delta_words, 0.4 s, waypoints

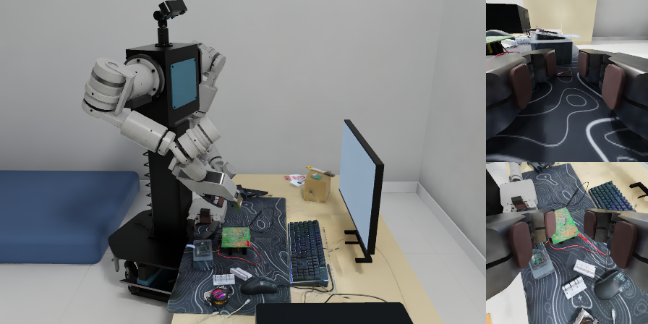R -50 703 1492, 28 67 69, 92 3 -40, 50. L -181 942 1660, -12 13 -98, -99 2 12, 44. Camera 962, 0 34 94, 100 0 0

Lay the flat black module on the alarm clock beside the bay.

R right 0 close 1 L right 3 down 4 near 1 tipnear 2 ccw 1 close 1
